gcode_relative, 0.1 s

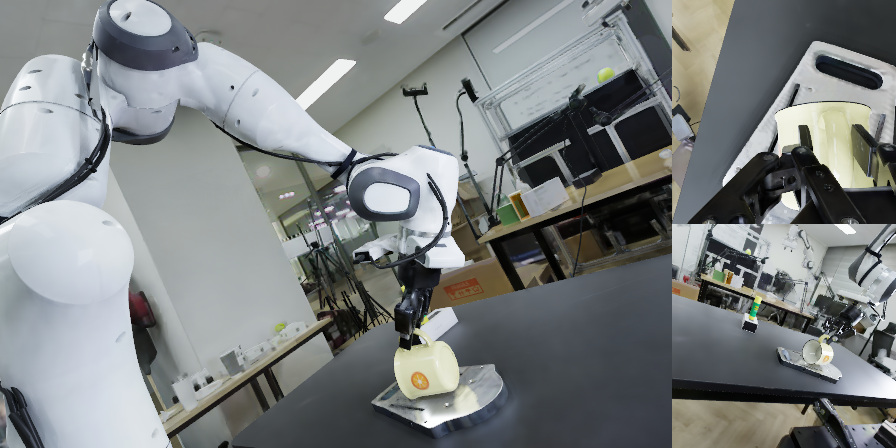R 486 21 128, -12 56 -82, 98 20 -1, 31. Camera -59 -473 335, 71 70 6, 65 -62 -44

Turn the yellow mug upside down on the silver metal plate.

G91 G1 X0.4 Y0.3 Z0.2 A0.0 B0.0 C0.0 S31.4
